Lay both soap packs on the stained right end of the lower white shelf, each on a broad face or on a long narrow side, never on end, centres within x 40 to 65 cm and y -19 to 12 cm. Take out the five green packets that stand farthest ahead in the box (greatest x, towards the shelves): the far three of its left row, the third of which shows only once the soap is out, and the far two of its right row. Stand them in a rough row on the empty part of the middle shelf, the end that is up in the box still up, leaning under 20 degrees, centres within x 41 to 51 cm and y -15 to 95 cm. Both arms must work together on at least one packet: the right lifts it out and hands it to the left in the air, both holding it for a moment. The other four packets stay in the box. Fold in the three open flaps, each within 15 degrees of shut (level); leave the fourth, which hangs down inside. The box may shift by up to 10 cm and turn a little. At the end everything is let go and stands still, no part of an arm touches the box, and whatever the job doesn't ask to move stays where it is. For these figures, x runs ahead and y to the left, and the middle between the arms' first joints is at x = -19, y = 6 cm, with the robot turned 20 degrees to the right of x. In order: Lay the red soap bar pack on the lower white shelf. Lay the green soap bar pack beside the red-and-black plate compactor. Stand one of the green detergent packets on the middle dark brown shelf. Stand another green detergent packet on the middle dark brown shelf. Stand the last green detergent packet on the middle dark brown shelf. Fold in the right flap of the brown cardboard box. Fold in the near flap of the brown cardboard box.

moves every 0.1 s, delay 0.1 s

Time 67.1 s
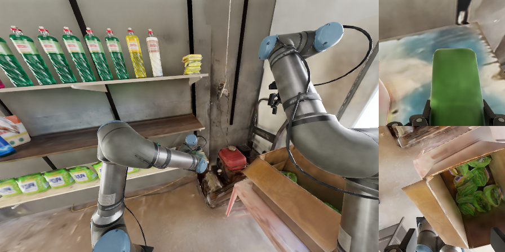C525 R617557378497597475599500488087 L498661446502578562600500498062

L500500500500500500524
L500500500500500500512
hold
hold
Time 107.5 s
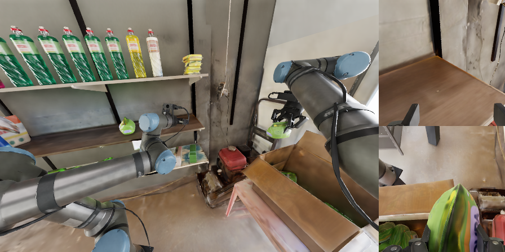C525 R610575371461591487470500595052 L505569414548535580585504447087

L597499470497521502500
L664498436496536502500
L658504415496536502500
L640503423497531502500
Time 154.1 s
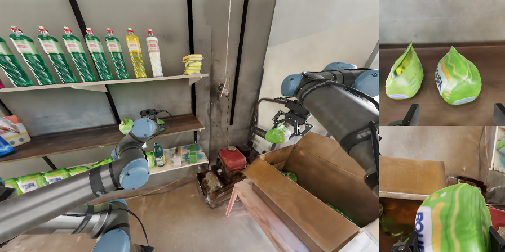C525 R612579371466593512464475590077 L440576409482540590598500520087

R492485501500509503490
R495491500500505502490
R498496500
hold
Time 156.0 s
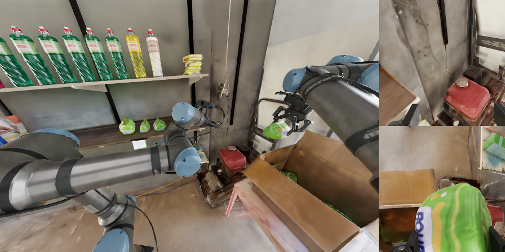C525 R610575372464592515471474592076 L541572394555549567573511433087

L602494445506531501500
L591495450506527501500
L576497450506524500500
L568497450506522499500
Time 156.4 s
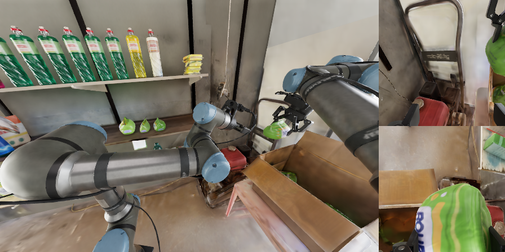C525 R610575372464592515471474592076 L568570379572546552551516415087

L578496440507526499500
L546498461505516499500
L520499482503507499500
L505500495
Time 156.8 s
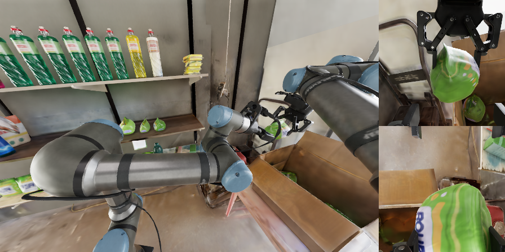C525 R610575372464592515471474592076 L589569363584542536529522407087

hold
L501501499
L501502499
hold
hold
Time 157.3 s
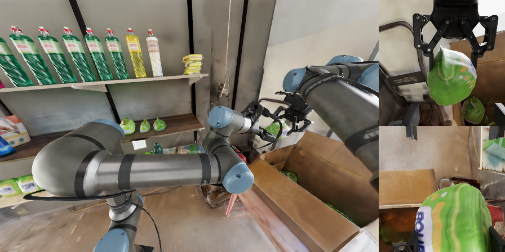C525 R610575372464592515471474592076 L589569363584541536529522407087

hold
hold
L512504504
L538514514
L560525523
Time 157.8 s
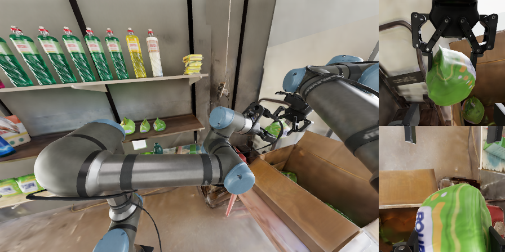C525 R610575372464592515471474592076 L594571364584541536529522407087

L556527524
L529516513
L508504505
hold
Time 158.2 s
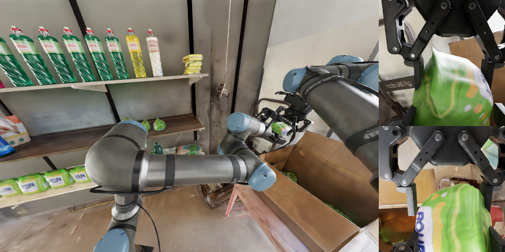C525 R610575372464592515471474592076 L608578370584542536529522407087

L499498501
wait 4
L500499500500500500460
L501500500500500500460
L501500500500500500460
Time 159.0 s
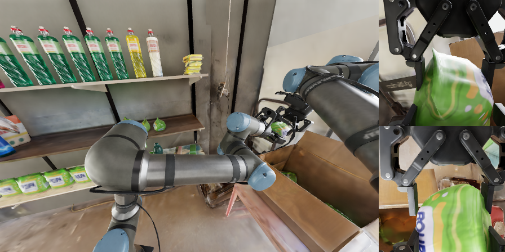C525 R610575372465592515471474592075 L608578370583542536529522407073

L501500499500501500460
L501500499500501500460
L501500499500501500460
L502500499500500500460
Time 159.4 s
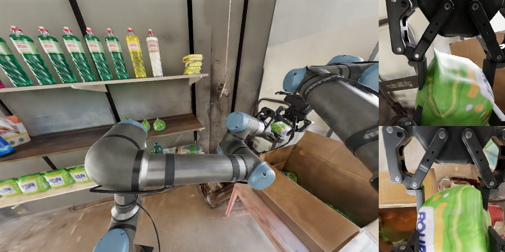C525 R610575372464592515471474592075 L608578370584542536529522407072

hold
hold
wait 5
L501501499
R499500500499500500514 L501500499
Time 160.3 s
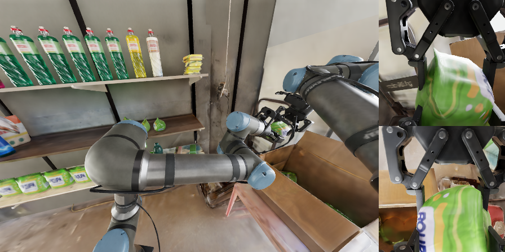C525 R610575372465592515471474592075 L608578370584542536529522407072

R500499500499500500512 L500500500
R500499500499500500512
R500500500500500500509
hold
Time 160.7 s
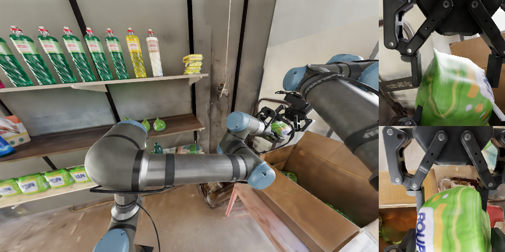C525 R610575372465592514471474592087 L608578370584542536529522407072

hold
hold
hold
R505490499
R513468495
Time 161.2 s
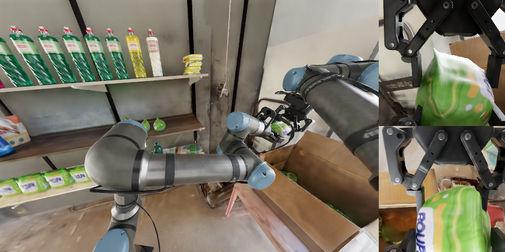C525 R610574371465592514471475592087 L608578370584542536529522407072

R520448490
R518452489
R510474493
R503493498
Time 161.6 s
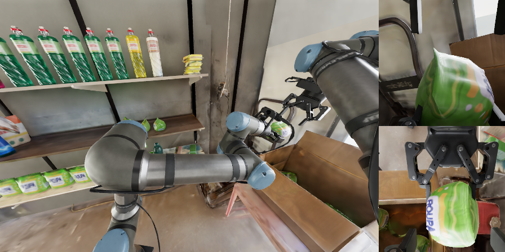C525 R616559368465592515471474592087 L608578370584542536529522407072

hold
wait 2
L492501510499497501490
L469504536497487502490
L432507571494474504490
